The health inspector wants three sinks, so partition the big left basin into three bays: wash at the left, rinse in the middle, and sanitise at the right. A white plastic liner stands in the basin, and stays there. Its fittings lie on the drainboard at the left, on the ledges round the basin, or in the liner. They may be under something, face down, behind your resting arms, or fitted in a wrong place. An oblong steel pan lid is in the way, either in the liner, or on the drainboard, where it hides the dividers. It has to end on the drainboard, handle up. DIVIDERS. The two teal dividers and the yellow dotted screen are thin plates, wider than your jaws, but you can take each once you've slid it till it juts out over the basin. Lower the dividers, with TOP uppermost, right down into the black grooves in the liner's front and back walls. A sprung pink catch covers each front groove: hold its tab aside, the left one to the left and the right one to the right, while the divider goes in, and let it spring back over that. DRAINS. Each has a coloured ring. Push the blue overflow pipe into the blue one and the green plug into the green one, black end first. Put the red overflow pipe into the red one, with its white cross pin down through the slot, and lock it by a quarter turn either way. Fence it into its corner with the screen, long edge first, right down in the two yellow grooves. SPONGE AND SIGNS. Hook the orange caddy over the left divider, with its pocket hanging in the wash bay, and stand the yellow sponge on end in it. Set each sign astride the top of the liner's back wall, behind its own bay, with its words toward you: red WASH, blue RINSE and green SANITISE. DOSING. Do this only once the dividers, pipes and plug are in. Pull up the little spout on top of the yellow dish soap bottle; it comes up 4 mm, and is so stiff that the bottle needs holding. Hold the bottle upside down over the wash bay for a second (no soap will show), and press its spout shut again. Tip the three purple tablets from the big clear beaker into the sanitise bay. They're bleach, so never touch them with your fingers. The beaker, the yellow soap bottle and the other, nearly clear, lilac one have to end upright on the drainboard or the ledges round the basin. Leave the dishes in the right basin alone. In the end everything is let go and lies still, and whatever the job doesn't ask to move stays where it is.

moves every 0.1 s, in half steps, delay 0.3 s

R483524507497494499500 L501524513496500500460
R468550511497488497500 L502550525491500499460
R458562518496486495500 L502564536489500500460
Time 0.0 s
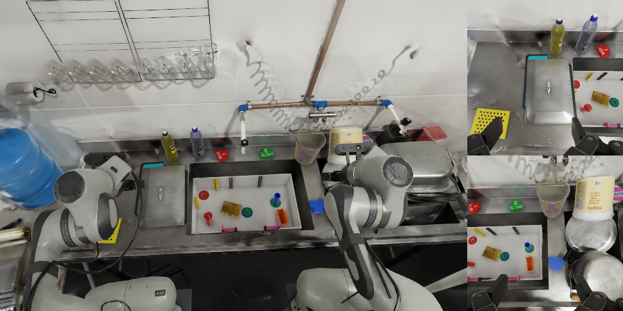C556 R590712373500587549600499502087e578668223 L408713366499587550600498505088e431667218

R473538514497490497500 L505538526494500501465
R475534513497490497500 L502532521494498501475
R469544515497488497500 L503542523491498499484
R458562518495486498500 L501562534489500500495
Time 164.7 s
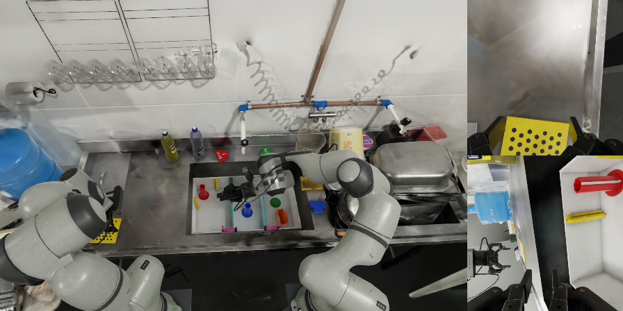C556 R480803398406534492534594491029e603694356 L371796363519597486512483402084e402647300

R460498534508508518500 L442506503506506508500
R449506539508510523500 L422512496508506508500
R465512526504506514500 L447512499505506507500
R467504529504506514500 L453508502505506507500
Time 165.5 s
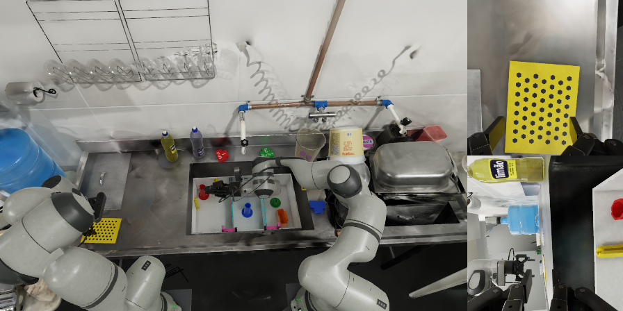C556 R463804409400509504509600497029e601719362 L347800363508599493504493400084e394651301

R503494512e483474505 L464502502504504505500
R504496505 L460504497504504505500
L469506498
R503506501 L477502503502502504500
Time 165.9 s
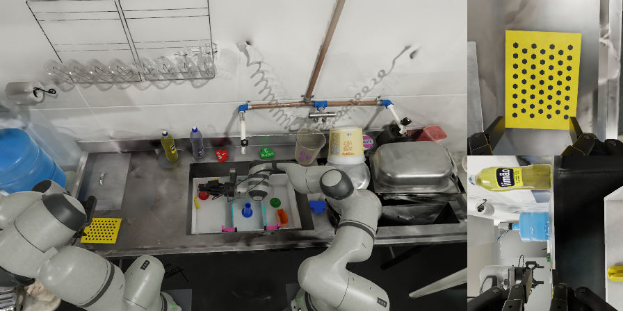C556 R457805413400500508500600499029e597727363 L335802362503600497500497400084e388653301

R503502503 L482500503
Re488486503 L482502499501502502500
Re484482504 L484502498501504502500
L482502499
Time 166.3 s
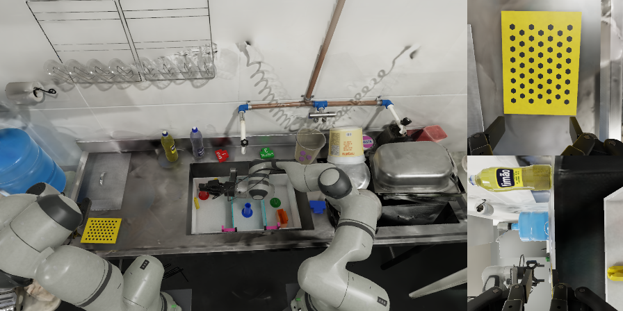C556 R457805413400500508500600499029e595725363 L330803362502600499499499400084e386654301

L483500501503502503500
L487500501
L496500500
hold
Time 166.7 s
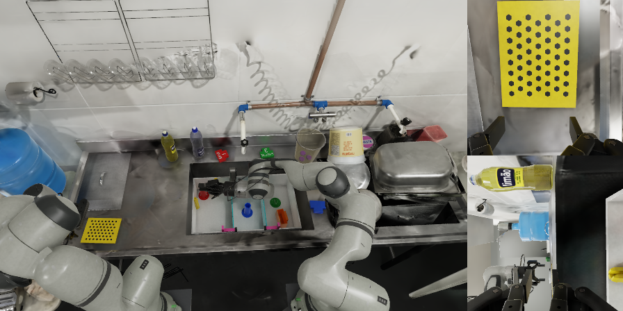C556 R457805413400500508500600499029e594723364 L327803362501600499497499400084e385655301

hold
hold
hold
hold
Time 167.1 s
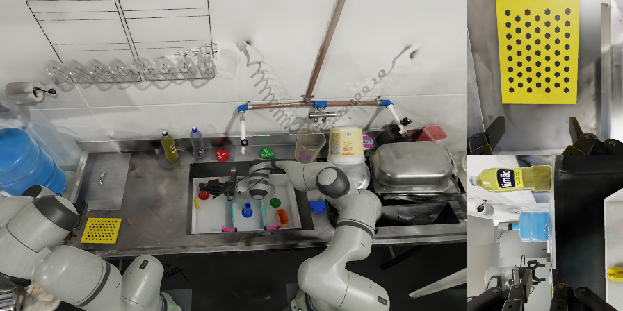C556 R457805413400500508500600499029e594723364 L326804362501600500496500400084e384655301

hold
hold
hold
hold
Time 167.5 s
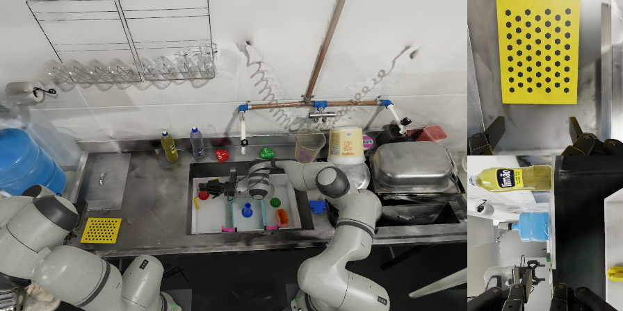C556 R457805413400500508500600499029e594723364 L326803362500600501497501400084e383656301

L496518500
L492534501
L491540504
L492530506
L494518502
L496516502
L496516502
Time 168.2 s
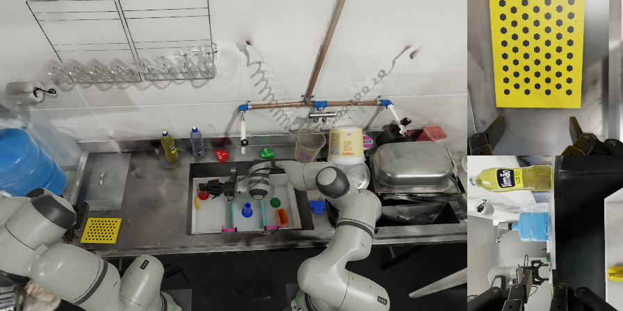C556 R457805413400500508500600499029e594723364 L325809362501600501497501400084e380658303

L496512502
L498510501
L498508501
L498508501
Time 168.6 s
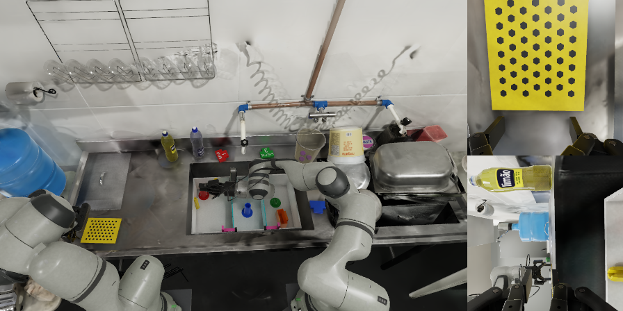C556 R457805413400500508500600499029e594723364 L325812362501600501497501400084e379660304

L496508502
L496508502
L497508503
L499506503
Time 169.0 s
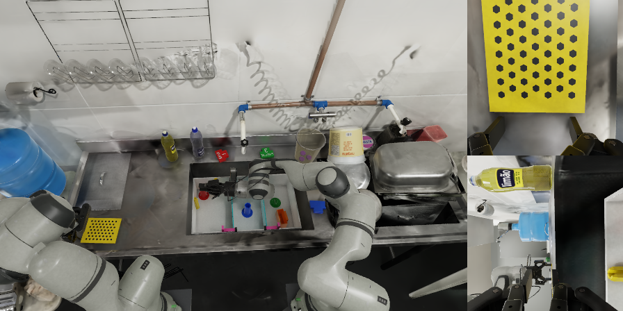C556 R457805413400500508500600499029e594723364 L325814362500600500497500400084e378661304

L498508501
L498508501
L498508501
L498508501
L498508501
L498508501
L498508501
L498508501
L498508501
L498508501
L498508501
L498508501
L498508501
L498508501
L498508501
L498504501
L498498501
L507498501
L515498500
L524500501
L524500501
L532502497500498500500
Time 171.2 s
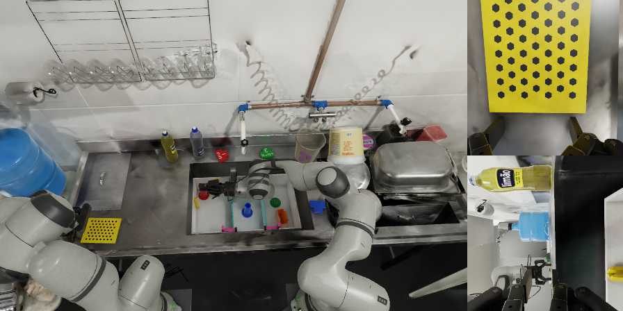C556 R457805413400500508500600499029e594723364 L326814362500600500497500400084e378661305

L540500496
L544500496500498500500
L542498497
L542500497500498500500
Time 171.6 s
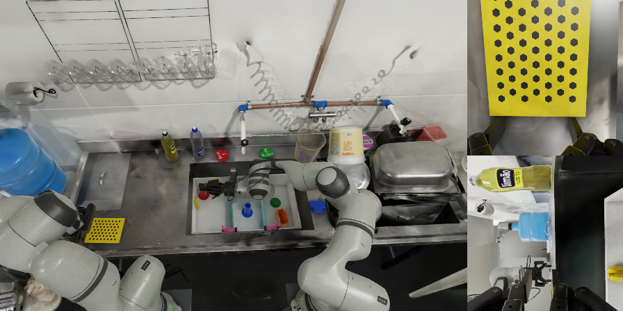C556 R457805413400500508500600499029e594723364 L332814362501600500497500400084e380659305

L543502499
L543502499500498500500
L540500498
L540498496499498503500
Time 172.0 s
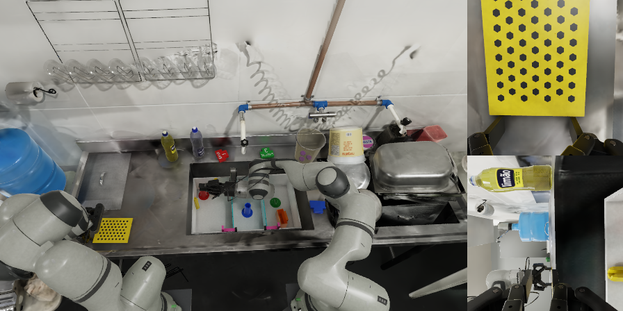C556 R457805413400500508500600499029e594723364 L341814361501600500499500400084e384657305

L542500497
L543500499500498500500
L540502498
L539500499
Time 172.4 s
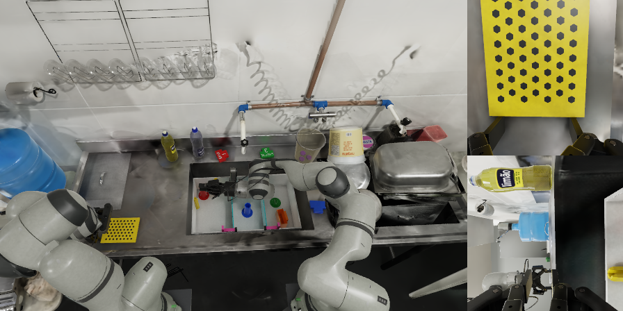C556 R457805413400500508500600499029e594723364 L349814361500600500500500400084e388655306

L546500500500498500500
L546500500
L540500498500498500500
L539500494500490500500
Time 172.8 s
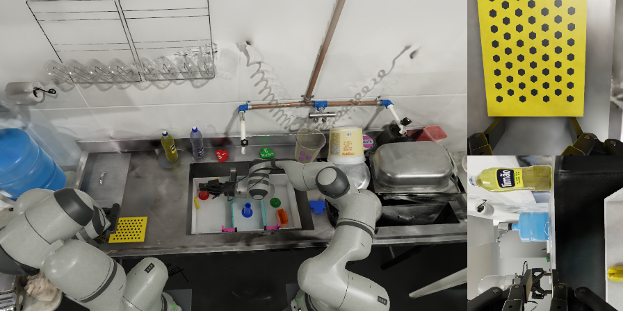C556 R457805413400500508500600499029e594723364 L358814361500600500502500400084e392653307

L539500490500484500500
L541500489501482502500
L540500487501480502500
L544500490500480500500
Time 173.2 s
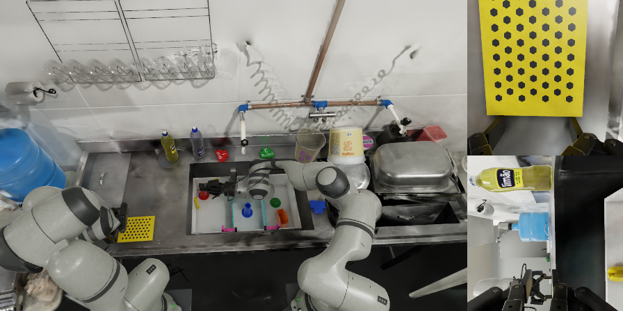C556 R457805413400500508500600499029e594723364 L368814360501600500509500400084e396652307

L542500491500480500500
L539500494500480500500
L542500495500480500500
L542500497500478500500
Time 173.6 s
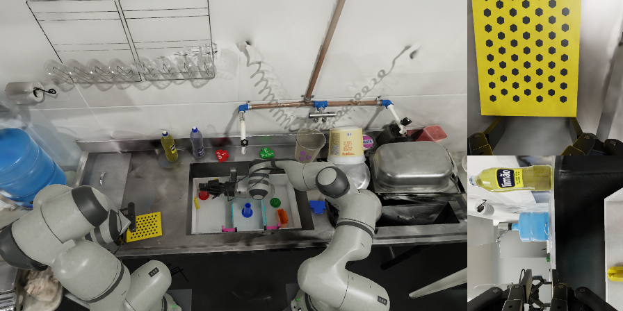C556 R457805413400500508500600499029e594723364 L376814358500600500523500403084e401650308

L542500497500478500500
L543500499500480500500
L542500502500480500500
L541500504500480500500
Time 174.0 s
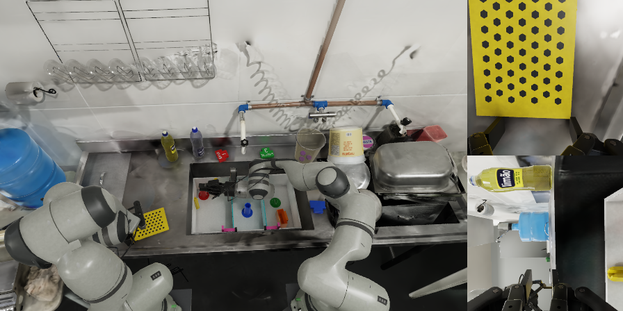C556 R457805413400500508500600499029e594723364 L384814357500600500538500408084e405649308

L543502504500480500500
L542502506500478500500
L541500509500480500500
L541498511500480500500
